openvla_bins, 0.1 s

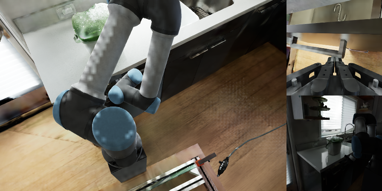R -205 27 1068, -59 42 69, 64 -28 72, 1. Camera 849, -1 -51 -86

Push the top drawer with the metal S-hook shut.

126 125 130 130 128 128 0
